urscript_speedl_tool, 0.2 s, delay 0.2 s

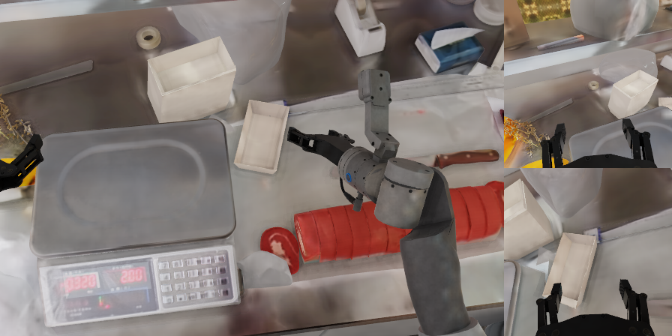R 106 744 420, -34 63 70, 92 36 13, 72. L -323 567 313, 15 27 95, 99 0 -16, 72. Camera 868, 0 90 43, 100 0 0

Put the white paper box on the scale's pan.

speedl(in_tool([-0.035, -0.015, 0.014, -0.03, -0.10, -0.01]), a=5) # right
rq_move(0) # right
speedl(in_tool([0.000, 0.000, 0.000, 0.00, 0.00, 0.00]), a=5) # left
rq_move(0) # left
